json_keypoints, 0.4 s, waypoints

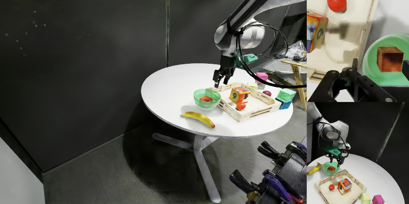R 589 -184 147, 3 3 -100, 5 100 3, 74. Camera 198 525 542, 69 -46 -56, -57 -82 -4
{"arm": {"points": [585.4, -187.4, 267.2, 586.0, -231.3, 146.1, 591.1, -137.5, 148.6]}}

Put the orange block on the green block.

{"arm": {"points": [617.1, -150.8, 251.2, 614.3, -197.5, 131.0, 619.5, -103.3, 131.3]}}
